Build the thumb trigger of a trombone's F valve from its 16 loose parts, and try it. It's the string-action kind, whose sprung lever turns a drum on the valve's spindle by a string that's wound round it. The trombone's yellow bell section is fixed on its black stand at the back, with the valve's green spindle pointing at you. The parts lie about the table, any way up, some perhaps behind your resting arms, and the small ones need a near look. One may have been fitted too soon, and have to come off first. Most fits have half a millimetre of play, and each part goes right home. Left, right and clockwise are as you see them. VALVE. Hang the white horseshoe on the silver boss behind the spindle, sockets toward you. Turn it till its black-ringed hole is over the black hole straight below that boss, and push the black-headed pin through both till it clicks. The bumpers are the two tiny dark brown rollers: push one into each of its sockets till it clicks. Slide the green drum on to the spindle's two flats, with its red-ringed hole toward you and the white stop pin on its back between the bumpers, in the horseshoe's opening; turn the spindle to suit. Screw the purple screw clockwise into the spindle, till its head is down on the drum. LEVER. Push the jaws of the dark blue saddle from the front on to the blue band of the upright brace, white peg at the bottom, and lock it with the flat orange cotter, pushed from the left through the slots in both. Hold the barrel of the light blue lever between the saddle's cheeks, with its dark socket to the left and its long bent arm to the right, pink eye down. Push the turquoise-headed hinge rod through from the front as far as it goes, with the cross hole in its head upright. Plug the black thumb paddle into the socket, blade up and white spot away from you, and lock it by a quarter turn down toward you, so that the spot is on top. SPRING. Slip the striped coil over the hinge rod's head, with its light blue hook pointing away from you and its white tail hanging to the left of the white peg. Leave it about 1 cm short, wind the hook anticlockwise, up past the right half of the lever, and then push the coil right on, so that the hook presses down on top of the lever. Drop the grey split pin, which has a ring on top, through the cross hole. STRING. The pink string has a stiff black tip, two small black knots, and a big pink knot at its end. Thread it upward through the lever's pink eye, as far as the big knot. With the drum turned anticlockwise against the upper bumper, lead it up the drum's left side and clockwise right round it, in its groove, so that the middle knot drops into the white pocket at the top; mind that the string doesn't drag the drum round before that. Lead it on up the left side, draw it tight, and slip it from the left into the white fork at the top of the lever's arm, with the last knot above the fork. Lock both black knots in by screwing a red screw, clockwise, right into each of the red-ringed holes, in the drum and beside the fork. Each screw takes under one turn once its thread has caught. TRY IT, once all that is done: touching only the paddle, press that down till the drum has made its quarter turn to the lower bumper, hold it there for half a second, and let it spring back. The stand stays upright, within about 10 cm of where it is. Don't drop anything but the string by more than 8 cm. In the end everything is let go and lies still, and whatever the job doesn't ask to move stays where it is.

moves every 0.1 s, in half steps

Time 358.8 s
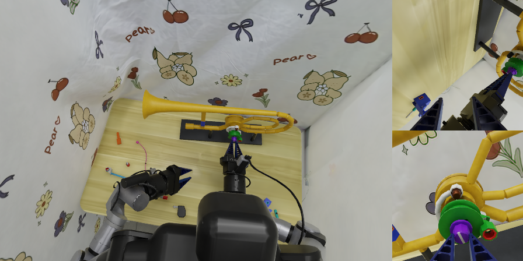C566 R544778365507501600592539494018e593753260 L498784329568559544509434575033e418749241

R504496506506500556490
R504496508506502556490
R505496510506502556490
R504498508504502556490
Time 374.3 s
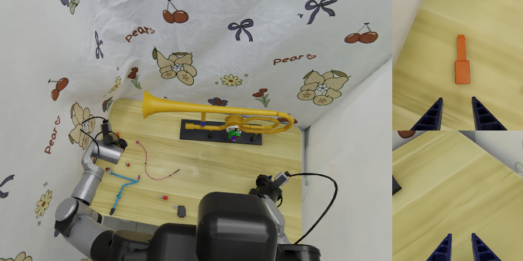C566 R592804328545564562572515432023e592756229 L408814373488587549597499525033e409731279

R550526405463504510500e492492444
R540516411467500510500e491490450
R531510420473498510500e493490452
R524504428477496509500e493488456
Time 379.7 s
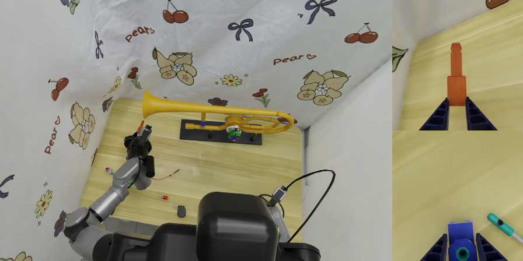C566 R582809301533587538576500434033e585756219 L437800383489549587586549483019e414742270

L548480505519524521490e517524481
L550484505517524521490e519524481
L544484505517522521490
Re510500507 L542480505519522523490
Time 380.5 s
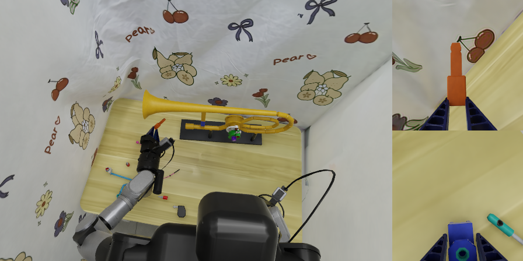C566 R582809302533586538576500435033e586755220 L457791386511521597555580476019e420748266

L544484505517522523490
L546486505517524521490
L547480507519524521490
L545482507517524523490
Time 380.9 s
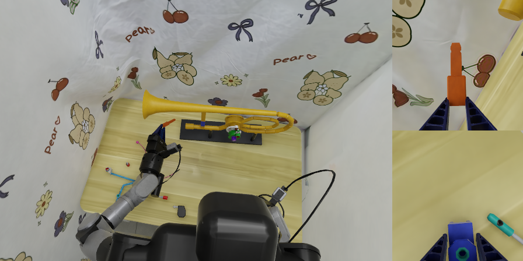C566 R582809302533586538576500434033e586755220 L467787387526511596537591480019e421749268

L547482507518524525490
L545480507520524525490
L547480507519524523490
L524488506511512513490
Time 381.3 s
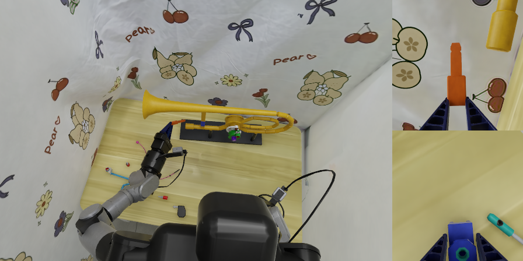C566 R582809302533586538576500434033e586755220 L477783388540504591519597488019e421745274

L522490507509510511490
L528486504513514513490
L526484506513514513490
L514492505507508510490
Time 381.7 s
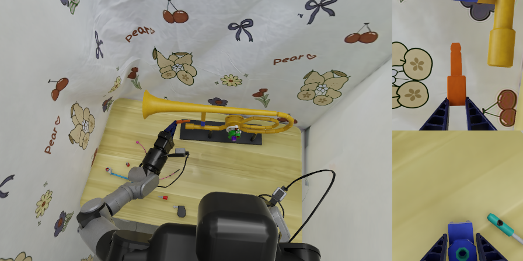C566 R582809302533586538576500434033e586755220 L482781388548501588510599493019e421743278

L512492505506506508490
L514492503506508508490
L512490503506508508490
L510492503506506506490
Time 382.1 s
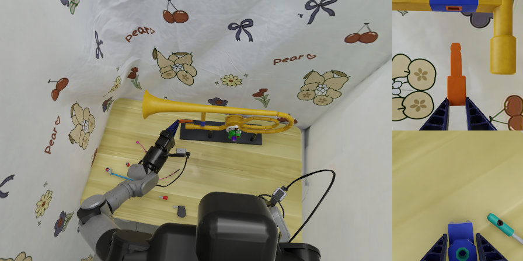C566 R582809302533586538576500434033e586755220 L485780389553500585504600497019e421742281

L510492503504504504490
L510494503504504506490
L512492503504506506490
L508494503504506504490
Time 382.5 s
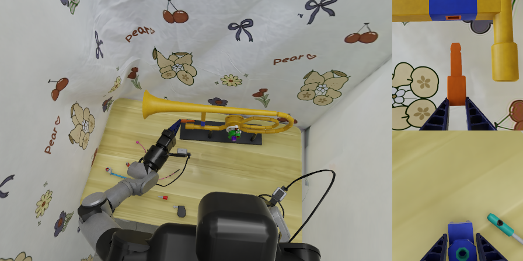C566 R582809302533586538576500434033e586755220 L487779389556500583501600500019e422741283

L504494504
L500496502
L500496502
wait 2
R500512502500494500500
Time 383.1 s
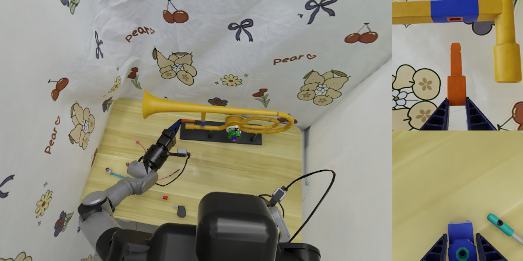C566 R582809302532586539576501435033e587755220 L487779389556499583500600501019e422741283

R500522504500488500500
R504518498498492498500
R504516498
R502516500
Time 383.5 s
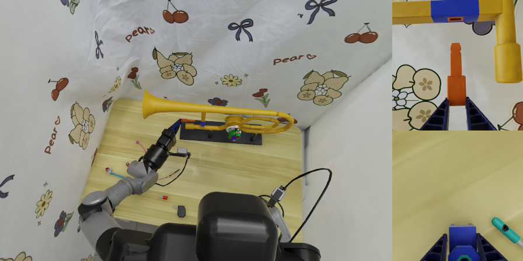C566 R582813302531586540579500439033e588754219 L487779389556499583500600501019e422741283

R502516500
R502510500
R502510500
R502512500
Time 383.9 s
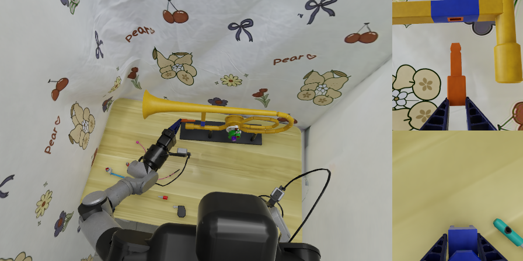C566 R582815303531586540579500439033e588754219 L487779389556499583500600501019e422741283

R502512500
R502514500
R502510500
R502504500
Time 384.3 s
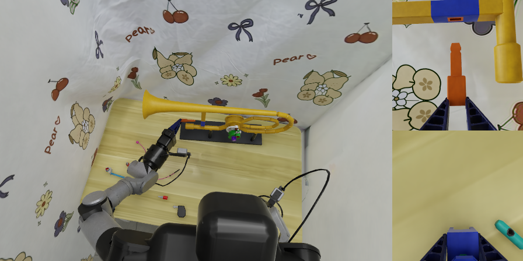C566 R583817303531586540579500439033e588754219 L487779389556499583500600501019e422741283

hold
R500500500500500500468
R500500500500500500468
R500500500500500500473
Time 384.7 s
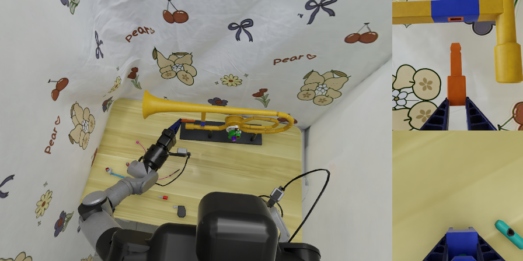C566 R583817303531586540579500439029e588755220 L487779389556499583500600501019e422741283

R500500500500500500472
R500500500500500500473
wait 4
R500472504
R499444510
R491454545502502502490
R486478567502506502490
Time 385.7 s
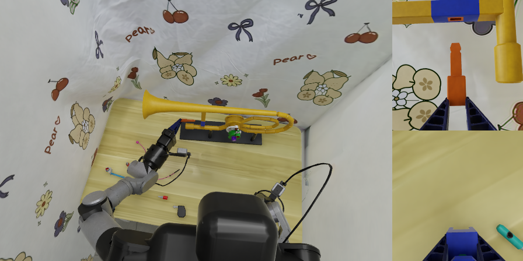C566 R582810308531587539578500438029e587756226 L487779389556499583500600501019e422741283

R490490559
R490498557500504500490
R490502563500506500490
R488500571500508500490
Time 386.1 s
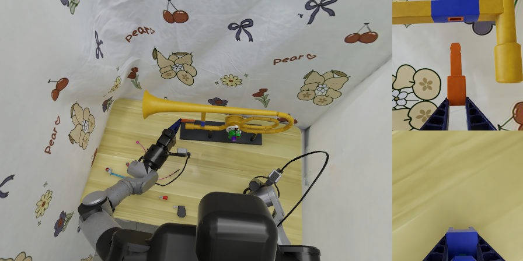C566 R579809321532587538576500435029e583759240 L487779389556499583500600501019e422741283

R493502547e504498558
R491502549500504498490e510494558
R492502561500504498490
R484500571500506500490
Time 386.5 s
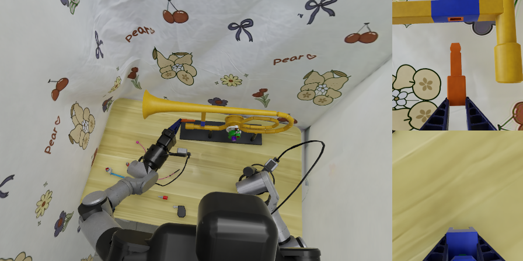C566 R577809333534587536573500432029e582758253 L487779389556499583500600501019e422741283

R493500547
R493502543500504500490e505486548
R493506547e507482554
R495502548502502498490
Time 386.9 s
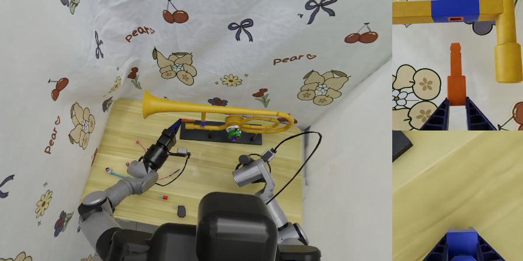C566 R575810342535587536571500429029e580755263 L487779389556499583500600501019e422741283

R496504536
R496502526500504500490
R497508516e512486525
R499514508e519488519
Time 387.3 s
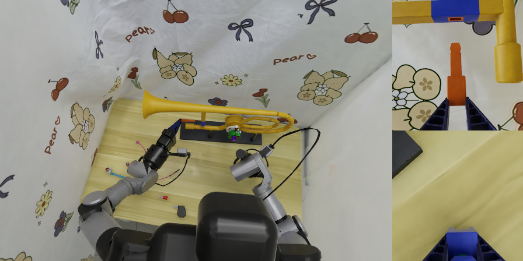C566 R574812347535587535569501428029e580753269 L487779389556499583500600501019e422741283

R504514506
R500514504
R500512504
R498510504e511492511
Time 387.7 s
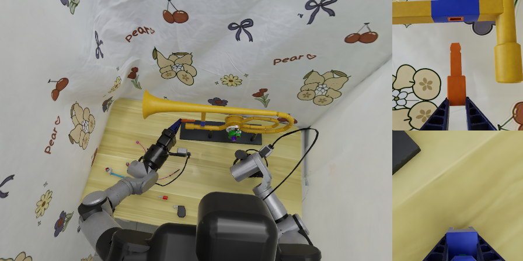C566 R574815348536587535569501428029e581753269 L487779389556499583500600501019e422741283

R498510504e513490513
R504506504
R502504500
hold
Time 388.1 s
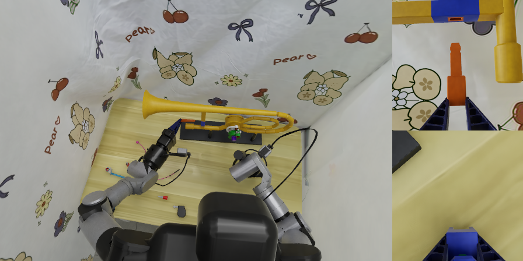C566 R574816348536587535569500428029e582752271 L487779389556499583500600501019e422741283

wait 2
R500504502
R500508502
R500510500
R498510500
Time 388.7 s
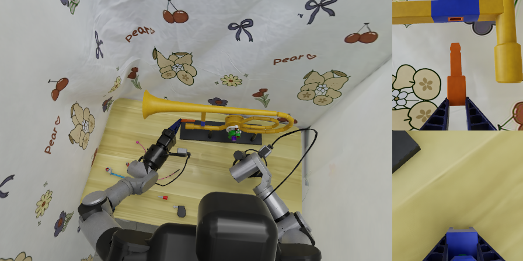C566 R575817349536586535569501428029e582752271 L487779389556499583500600501019e422741283

R500500500
R500500500
hold
hold
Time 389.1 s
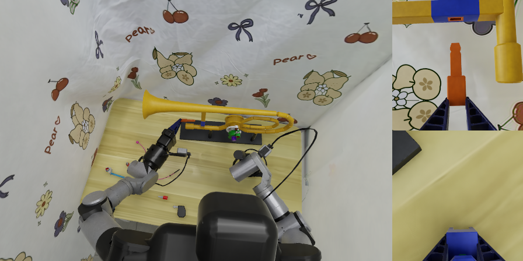C566 R575817349536586535569500428029e582752271 L487779389556499583500600501019e422741283

R500500500500500500514
R500500500500500500510
R500500500500500500508
hold
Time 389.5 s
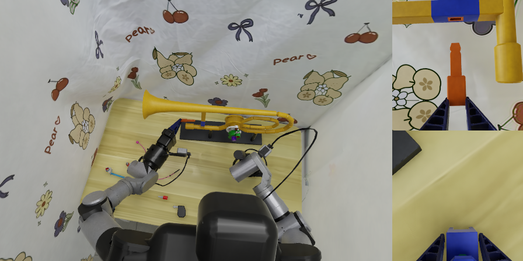C566 R575817349536586535569500428038e582752271 L487779389556499583500600501019e422741283

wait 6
R491480491
R483460483
R477452483
R477452481
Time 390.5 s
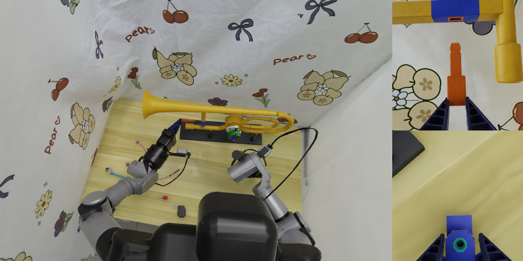C566 R572809346536586535569500428038e583752271 L487779389556499583500600501019e422741283

R477452481
R477452481e511492511
R485470491e513490511
R496488502
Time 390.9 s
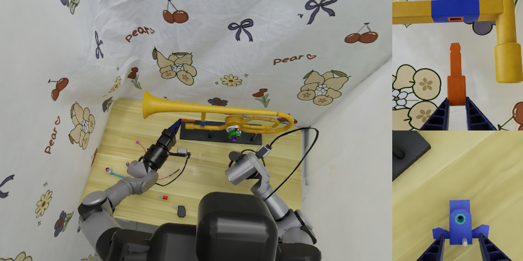C566 R568802343536586535569500428038e584751272 L487779389556499583500600501019e422741283

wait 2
Re500500500
R498502498498496500500e502502498
R496504496496492502500e502502496
R496506492494490504500e501504492
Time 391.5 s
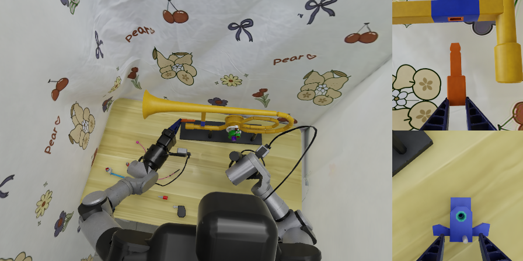C566 R568802342534588535572499431038e584751271 L487779389556499583500600501019e422741283

R493506490490486507500e501504490
R491506491491482509500e501506490
R489506491491480511500e501506486
R489508489489478511500e501506486
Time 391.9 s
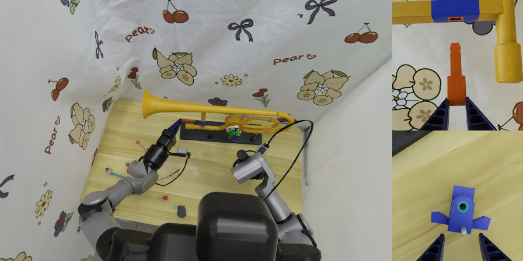C566 R566804340523592532582499443038e584752269 L487779389556499583500600501019e422741283

R489506489491474511500e501506484
R489504489493472512500e503508482
R489502489493470514500e503508480
R489498489495468514500e501508480
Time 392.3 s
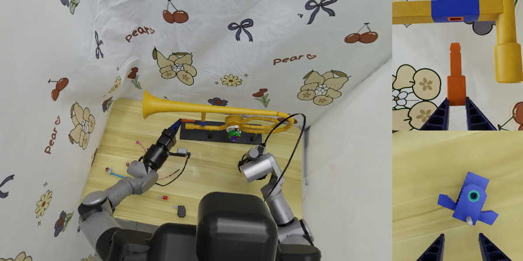C566 R564805338508595529593504464038e585754266 L487779389556499583500600501019e422741283

R489496491497468516500e501508478
R491496491501468516500e503508478
R496494492503466514500e502508476
R497490492505464514500e502508476
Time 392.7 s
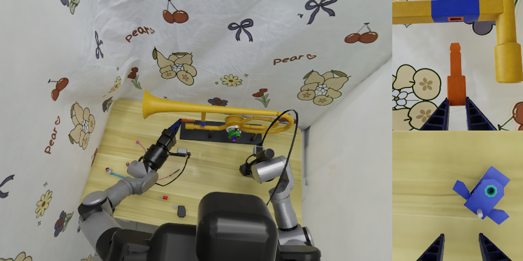C566 R562803335489595529599514491038e585755261 L487779389556499583500600501019e422741283

R500486496509466515500e502508474
R504484496513468513500e502508472
R506482496515468511500e502508472
R508482497517468511500e502506474
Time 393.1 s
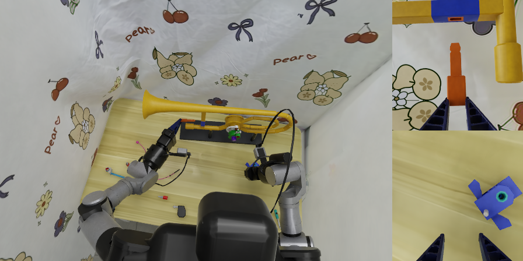C566 R562800335472590533596522519038e586757256 L487779389556499583500600501019e422741283

R512480499521470509500e502506472
R516478497520472507500e500506472
R518476497522474505500e500504474
R520476499522476503500e500504474
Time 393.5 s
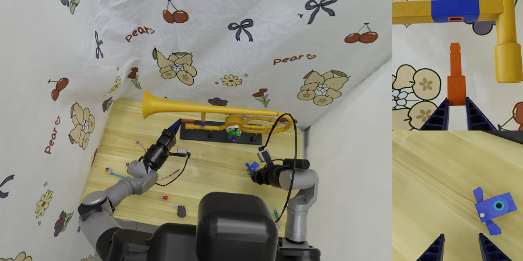C566 R565795334460583539587521544038e586757250 L487779389556499583500600501019e422741283

R520478497522478503500e500504476
R520478497522480501500e500504476
R522480497522482499500e501502478
R520480499522484499500e499502480
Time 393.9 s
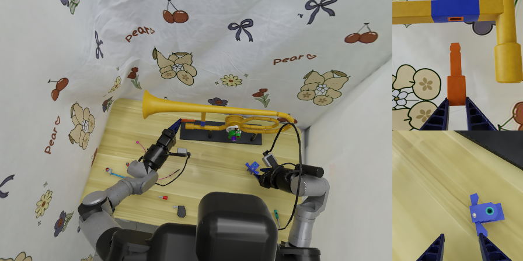C566 R568790334454576545579512560038e586758246 L487779389556499583500600501019e422741283

R520482497518486497500e499502482
R518482497516488497500e499502486
R514486497514490497500e499502486
R512490497512494497500e499502486
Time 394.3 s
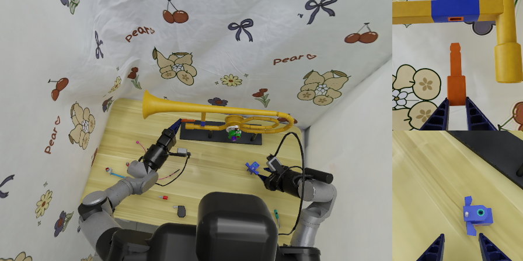C566 R572787333451572549573503568038e586758243 L487779389556499583500600501019e422741283

R510492497508496497500e499500490
R506496498504498500500e500500494
Re500500496
hold
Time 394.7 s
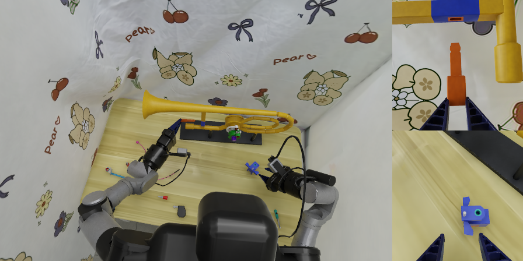C566 R572786333451571551572501569038e587758242 L487779389556499583500600501019e422741283

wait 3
R503522510
R501538518
R499542516e524494492
R499522510e537488486
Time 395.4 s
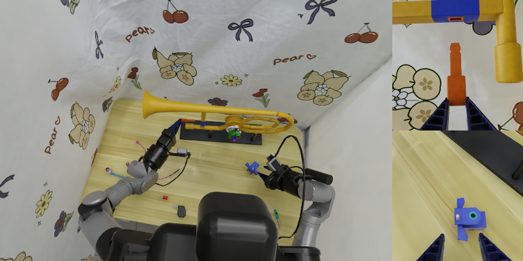C566 R573792336451570551572500569038e588758242 L487779389556499583500600501019e422741283

R500524502
R498522506
R501522508e526490494
R499516508e532488494
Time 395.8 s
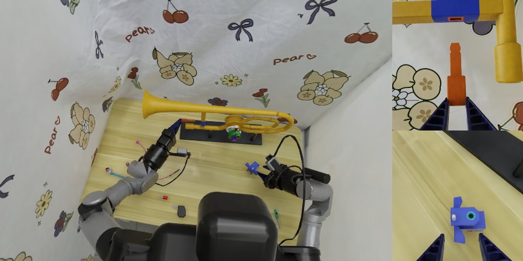C566 R573796338451570551572500569038e593756241 L487779389556499583500600501019e422741283

R500518500
R498514502
R500512504
R500512506e520492499
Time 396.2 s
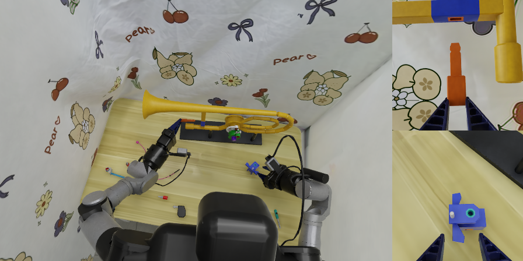C566 R573799339451570551572500569038e594755241 L487779389556499583500600501019e422741283

R498512506e524490498
R500510500
R498504498
hold
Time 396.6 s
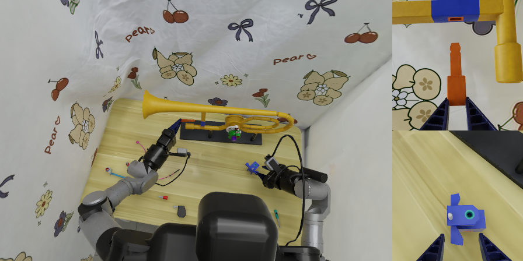C566 R573800339451571551572500569038e597754241 L487779389556499583500600501019e422741283

hold
hold
R495510508500498498516
R489520517500498498516
R487518519500498500509
